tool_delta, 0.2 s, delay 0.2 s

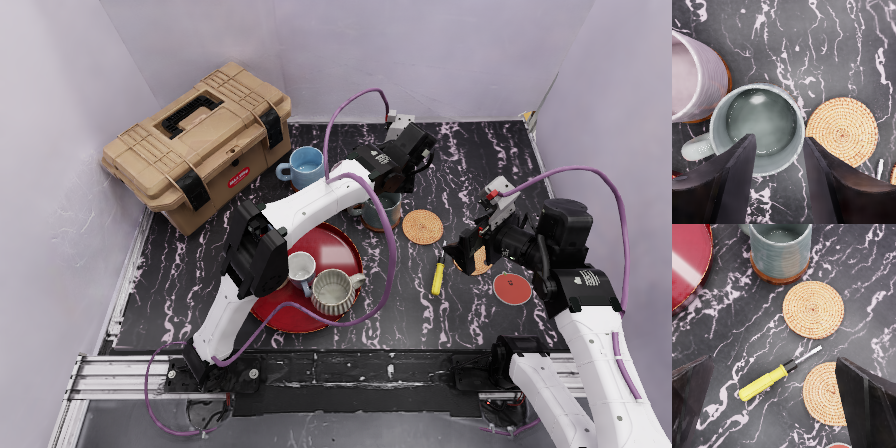R 239 648 359, -58 42 70, 77 0 64, 90. L 116 689 528, 16 69 71, 99 -7 -16, 34. Camera 852, -2 86 51, 100 3 0

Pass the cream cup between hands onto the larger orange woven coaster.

R500500500500500500501 L480436457497493509493
